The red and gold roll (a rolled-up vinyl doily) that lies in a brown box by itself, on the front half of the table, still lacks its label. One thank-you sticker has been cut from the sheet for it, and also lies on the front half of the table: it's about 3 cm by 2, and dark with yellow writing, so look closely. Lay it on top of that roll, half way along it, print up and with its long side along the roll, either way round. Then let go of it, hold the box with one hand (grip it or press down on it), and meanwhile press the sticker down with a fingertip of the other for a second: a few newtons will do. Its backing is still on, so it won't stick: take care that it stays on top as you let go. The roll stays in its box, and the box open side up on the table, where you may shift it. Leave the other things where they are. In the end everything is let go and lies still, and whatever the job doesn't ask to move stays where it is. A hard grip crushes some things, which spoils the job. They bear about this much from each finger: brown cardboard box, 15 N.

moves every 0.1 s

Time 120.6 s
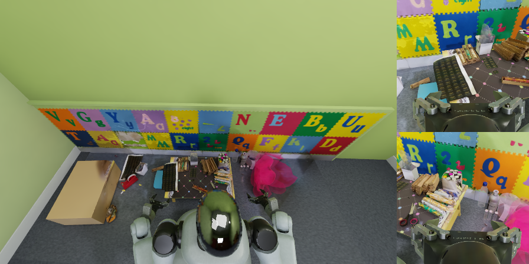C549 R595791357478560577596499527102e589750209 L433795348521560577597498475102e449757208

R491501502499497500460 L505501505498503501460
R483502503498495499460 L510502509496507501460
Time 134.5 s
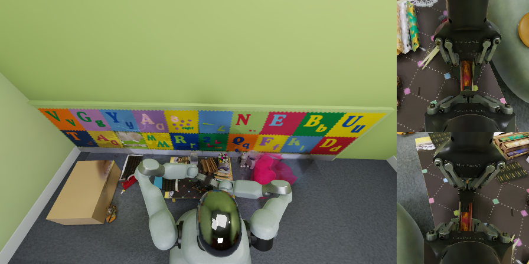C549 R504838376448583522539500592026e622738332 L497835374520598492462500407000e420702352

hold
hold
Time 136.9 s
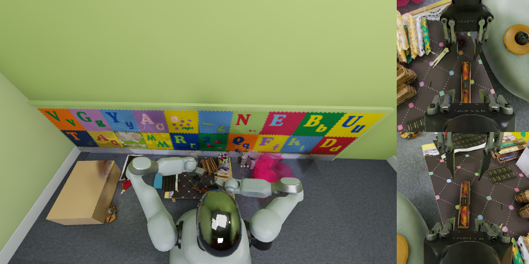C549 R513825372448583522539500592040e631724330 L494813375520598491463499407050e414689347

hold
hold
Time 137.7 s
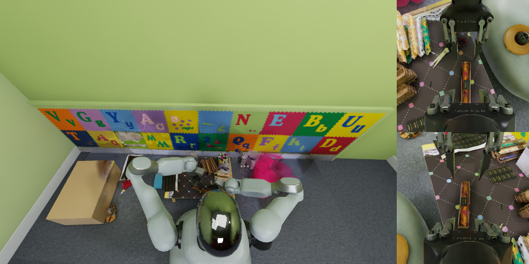C549 R513825372448583522539500592040e631724330 L494813375520598491463499407050e414689347

hold
hold
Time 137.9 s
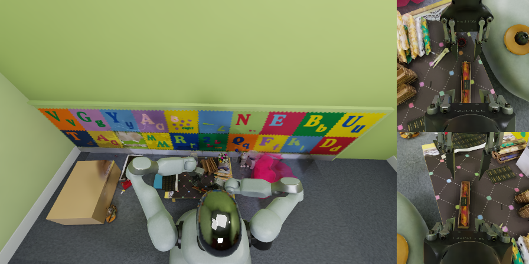C549 R513825372448583522539500592040e631724330 L494813375520598491463499407050e414689347

hold
hold
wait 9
done
